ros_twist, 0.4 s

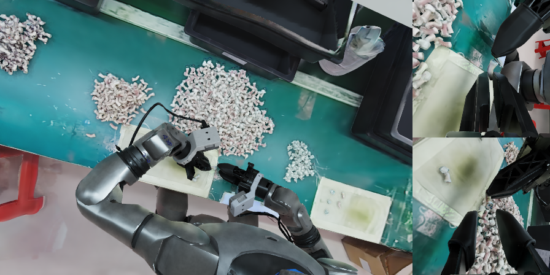R 133 47 68, 13 84 -53, 59 37 72, 20. L 131 82 66, -24 -79 -56, -68 -28 68, 5. Camera 162 241 735, 6 -20 -98, 27 -94 20

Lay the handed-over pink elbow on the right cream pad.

right_twist: {linear: {x: 0.003, y: 0.016, z: -0.012}, angular: {x: 0.00, y: 0.00, z: 0.00}}
right_gripper: {position: 0.021}
left_twist: {linear: {x: 0.000, y: 0.000, z: 0.000}, angular: {x: 0.00, y: 0.00, z: 0.00}}
left_gripper: {position: 0.002}
